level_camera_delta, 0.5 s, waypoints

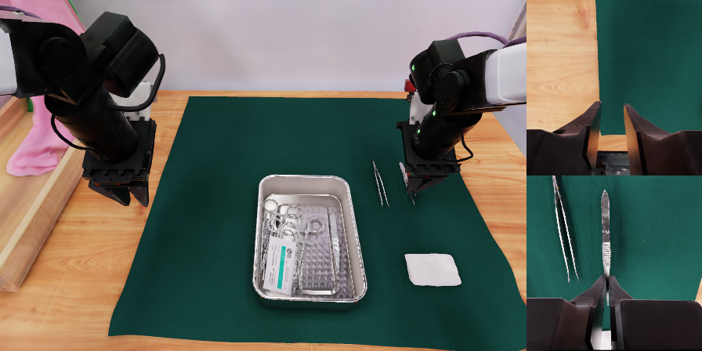R 259 447 423, 6 92 40, 100 -3 -7, 4. L -191 374 338, 0 93 36, 100 1 -2, 25. Camera 494, -1 70 71, 100 1 0

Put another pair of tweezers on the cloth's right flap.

R503522517502496504496 L500500500500500500501
